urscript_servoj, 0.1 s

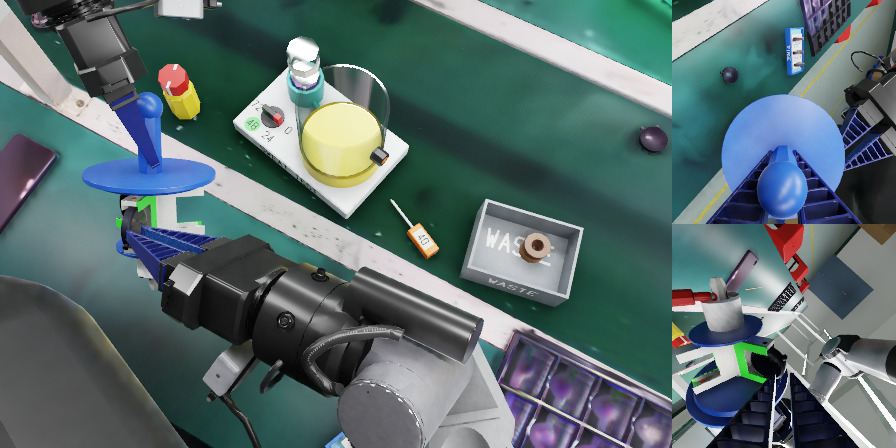R joints -46 -31 49 -120 -95 48 95, 165 179 315, -36 88 -31, -70 -4 71, 16. L joints 2 81 15 -109 128 92 79, 223 255 291, -14 -71 -69, -7 -69 72, 22. Camera 188 -68 869, 21 24 -95, 75 -66 0
servoj([-0.8045, -0.5475, 0.8471, -2.1018, -1.6564, 0.8408, 1.6535]) # right
rq_move(215) # right
servoj([0.0405, 1.4123, 0.2621, -1.9060, 2.2425, 1.6050, 1.3807]) # left
rq_move(201) # left

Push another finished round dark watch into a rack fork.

servoj([-0.8263, -0.5631, 0.8680, -2.1946, -1.5553, 0.8114, 1.7846]) # right
rq_move(250) # right
servoj([0.0417, 1.4125, 0.2632, -1.9065, 2.2372, 1.6032, 1.3801]) # left
rq_move(255) # left
